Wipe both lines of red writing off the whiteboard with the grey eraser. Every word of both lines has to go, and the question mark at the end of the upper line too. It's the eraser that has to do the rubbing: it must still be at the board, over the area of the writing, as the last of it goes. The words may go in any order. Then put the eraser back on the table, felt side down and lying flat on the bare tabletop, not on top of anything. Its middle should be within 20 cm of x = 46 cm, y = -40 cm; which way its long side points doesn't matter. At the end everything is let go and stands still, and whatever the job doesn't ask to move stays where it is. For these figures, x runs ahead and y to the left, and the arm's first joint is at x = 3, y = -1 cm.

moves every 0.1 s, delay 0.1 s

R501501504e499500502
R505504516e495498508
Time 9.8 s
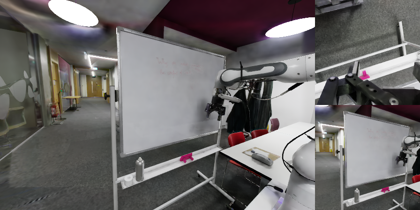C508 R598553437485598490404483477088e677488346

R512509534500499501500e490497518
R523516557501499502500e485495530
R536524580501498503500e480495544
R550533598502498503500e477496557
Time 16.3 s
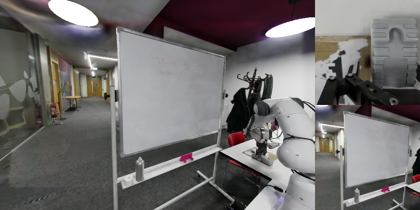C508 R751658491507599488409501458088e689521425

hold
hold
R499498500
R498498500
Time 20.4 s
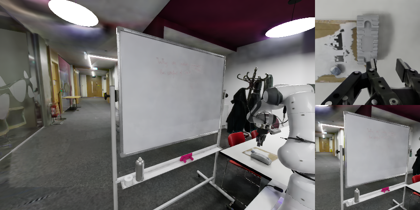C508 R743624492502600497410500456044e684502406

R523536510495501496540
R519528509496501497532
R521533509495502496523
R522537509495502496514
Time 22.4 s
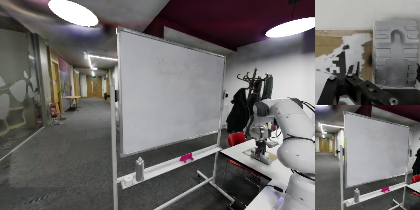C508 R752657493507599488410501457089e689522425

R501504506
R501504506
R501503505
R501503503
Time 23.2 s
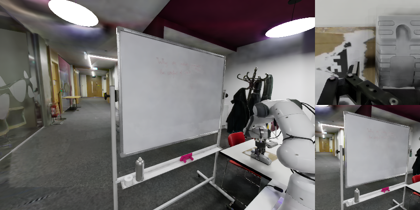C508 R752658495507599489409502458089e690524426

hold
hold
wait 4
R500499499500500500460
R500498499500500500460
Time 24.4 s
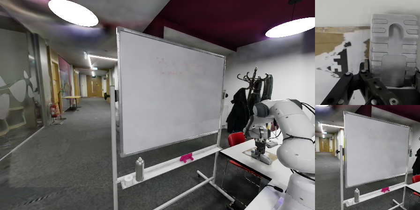C508 R752658496507599489409502458058e689524426

R498477497499499500460
R498453497500499500460
R494429497501499501460
R489412495501499501490
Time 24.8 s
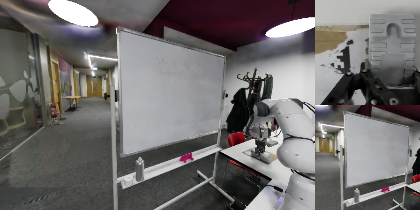C508 R752653497507599490409502458056e689521424

R487430492
R480432489502499502490
R474435487503499502490
R466431486505499503490
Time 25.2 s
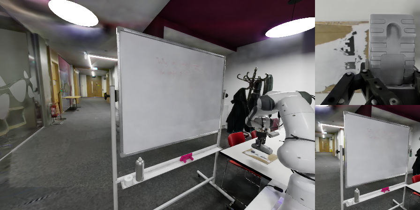C508 R750632498505600494409502458056e686510415

R460426486507499504490
R452424485510499505490
R447426483511499506490
R443429482512499507490
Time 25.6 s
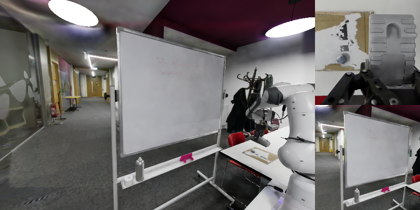C508 R740612498501600502410502457056e683499402

R440432481513499507490
R438433483513500508490
R437434484514500508490
R438434486514500508490
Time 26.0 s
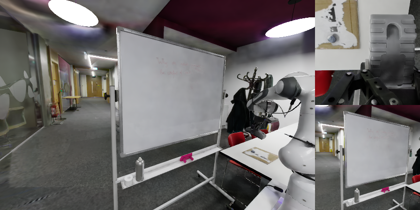C508 R724592496495599515410502457056e679490383

R438434486515499509490
R439435487515499509490
R440435488515499509490
R440435488515500509490
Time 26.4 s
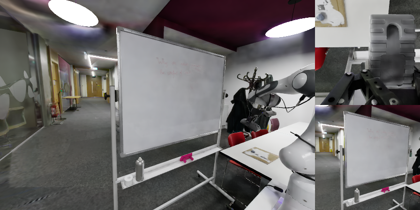C508 R707573494488595529410501457056e678487365

R441435489516500509490
R441436490516500509490
R443436491516500509490
R444436493516500509490
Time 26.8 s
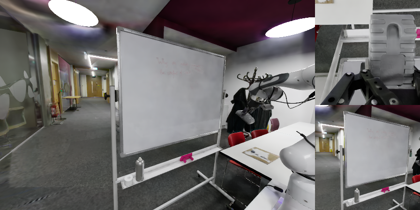C508 R690554492480589541410500456056e677487349

R445436494517500508490
R445436495517500508490
R445436495517500508490
R445436495516500509490
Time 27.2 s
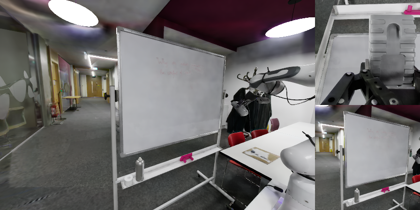C508 R674535490473580554411500455056e677490337

R446435496516500509490
R446435496516500509490
R447435497516500509490
R446434498516500509490
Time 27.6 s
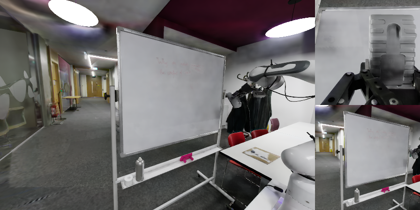C508 R657516488467569565411500455056e677493329

R447432498516500509490
R447431499516500509490
R447430500515500509490
R446430500515499509490
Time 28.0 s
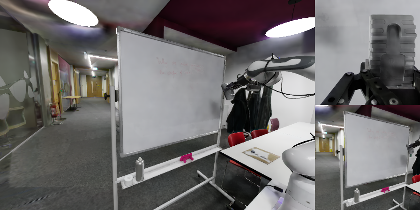C508 R641498486462555574411500455056e677494325

R446430501515499509490
R446430501515499509490
R446430502515499509490
R445430504515499509490
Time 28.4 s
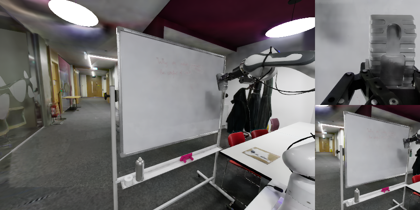C508 R625479484458541581411500454056e675494325

R445430506515499509490
R445429507515499509490
R446429508515499509490
R464448511510500507490
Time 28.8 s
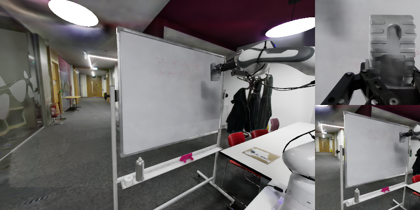C508 R608460481454525586412500453056e672493328

R482466513506501504490
R496481514503502502490
R502487513502502501490
R502489511
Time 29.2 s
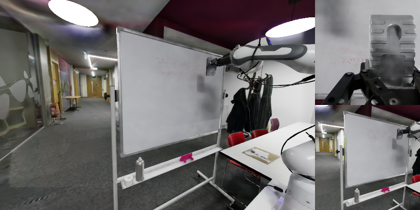C508 R601452482453518586412500452056e669492331

R501490509
R501492508
R500495506
R500497503
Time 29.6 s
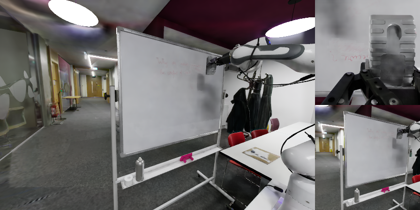C508 R601449484454517587412499453056e668491333

hold
hold
R500501498
R501501498
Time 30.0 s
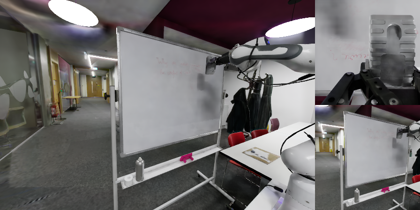C508 R601449485454517587411500453056e668491334

R501502498
R501502499
R501502498
R501502498
R501502499
R501502498
R498501499e501500499
R491501499499499500490e502499503
R480500499498497499490e503497509
R465499499497495498490e503495517
R450498500496493497490e503492527
R438498502495491497490e502490537
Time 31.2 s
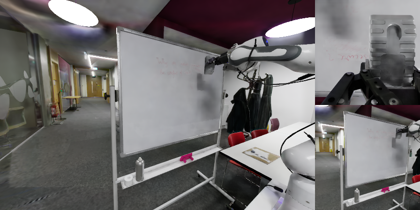C508 R596449484454518587412501453056e668490335

R429498503493491496490e500489545
R423499504493491496490e496489552
R419499504493492496490e492491557
R417500503494493496490e487493560
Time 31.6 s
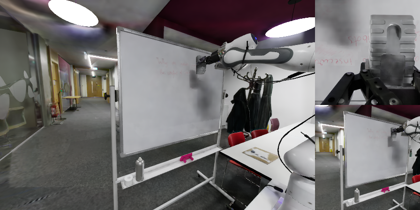C508 R577450482449523583415503447056e668488344

R416501503494495496490e481496562
R416502502495497497490e475499562
R417502502496498498490e469503561
R419502502498500499490e464507558
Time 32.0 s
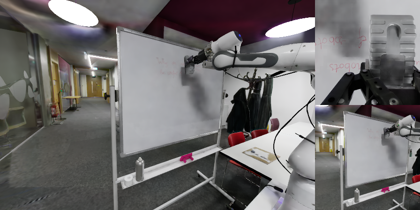C508 R554451480447528580418505443056e664487358

R422502502499502500490e459511555
R426502502500503502490e456514550
R431501501501504504490e454517545
R436500501502505505490e454519540
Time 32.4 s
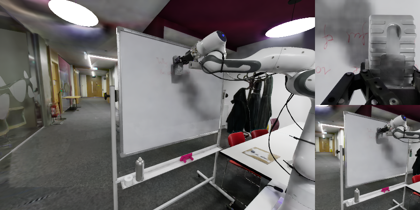C508 R532453478448527581417505445056e655489370

R442500500503506505490e454521534
R448500499503506506490e456521528
R455499498503505506490e459521522
R463499498502505505490e464519517
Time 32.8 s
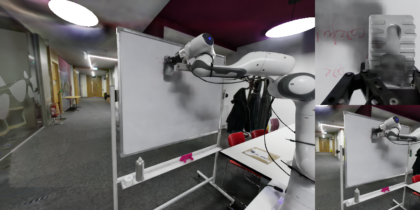C508 R516454476450520584414503448056e645493378

R472498499502504504490e470517513
R481498501501504503490e477513509
R489499503500503501490e483510506
R495500503
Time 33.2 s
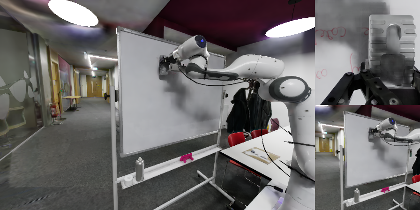C508 R508454474451516586413500450056e639496382

R497500503
R498501502
R498502501
R497503500
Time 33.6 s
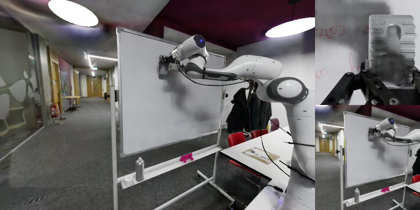C508 R507453475452516586413499451056e637497382

R498502500
hold
hold
hold
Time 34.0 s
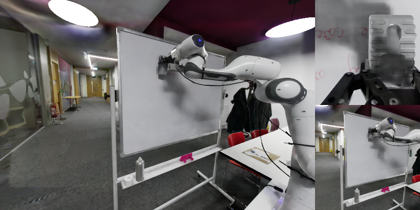C508 R507454475453517587412499452056e636498382

hold
hold
hold
hold
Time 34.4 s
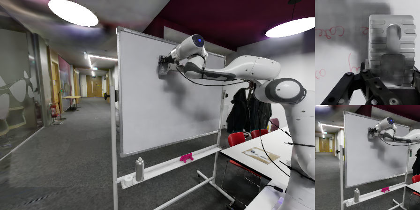C508 R507454475453516587412500452056e635498383

R496502506
R492502513
R490502516
R488502517
R494502514
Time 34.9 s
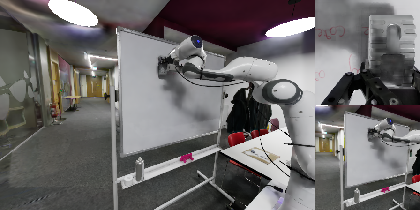C508 R506454478454516587412501453056e634500384

R502501511
R514501510
R524500512
R535501516
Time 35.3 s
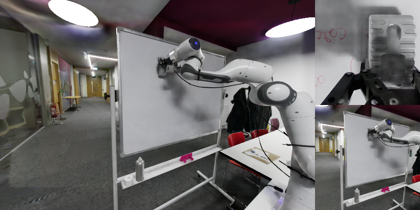C508 R506455482454516587411501454056e632501386

R543503517
R537506512
R541508514
R542511515
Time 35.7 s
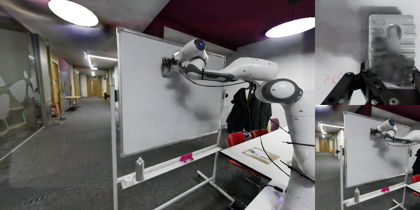C508 R515453487454516587411501453056e638498386

R533511510
R538511512
R541511514
R533510510
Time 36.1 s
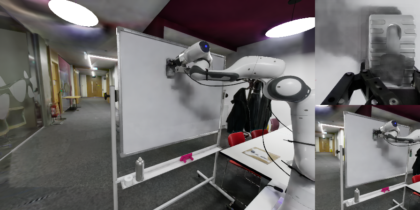C508 R524454492454516587412501453056e645494383

R538508513
R541507514
R533507510
R537505512
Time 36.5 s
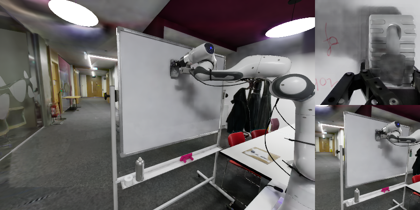C508 R533454497454516587412501453056e649492382

R539504514
R531504509
R536502512
R538502513
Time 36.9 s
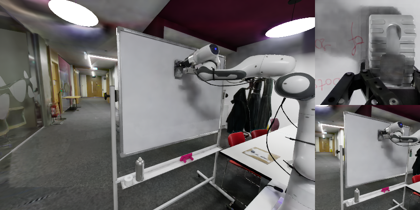C508 R542454502454517587412501453056e653491380

R531502509
R535501512
R538500513
R530501509
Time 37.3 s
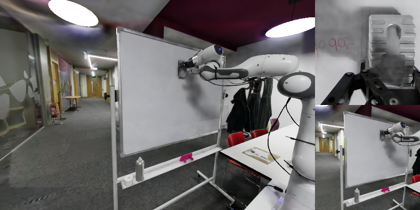C508 R551453507454517587412501453056e656490379

R534500512
R537500513
R529501509
R535499512
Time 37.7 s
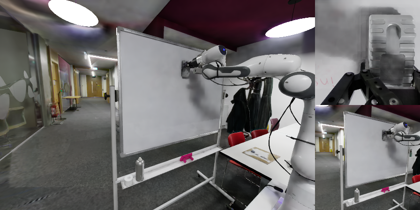C508 R559452512454518587412501453056e658490378

R537499514
R532499511
R536498514
R539498515
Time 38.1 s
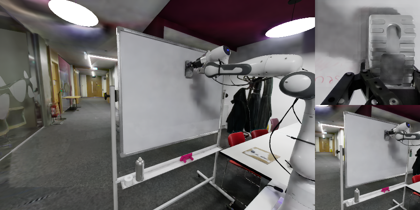C508 R568451517453518587412501452056e659489378

R533499512
R537499515
R539499517
R533499514
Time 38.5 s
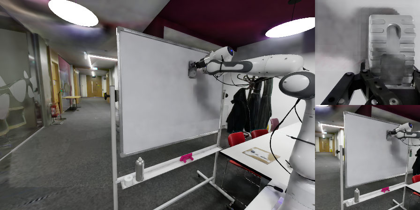C508 R578450522453518586412501452056e660489378

R537500517
R538500519
R532500516
R534500518
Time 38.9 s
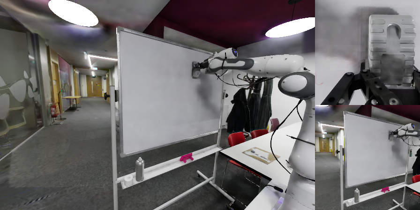C508 R588449527453518586412501452056e661489379

R536499521
R530499518
R533499522
R534499524
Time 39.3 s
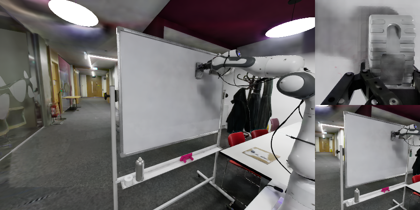C508 R597450532453517587412501452056e662489380

R528498520
R532498522
R534497524
R528498520
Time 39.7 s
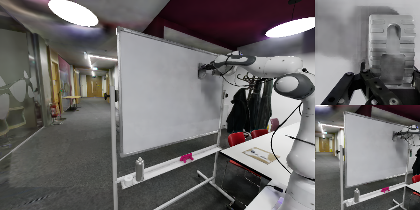C508 R606450538453517587412501452056e663490383

R531499523
R533499524
R540499516
R547499507
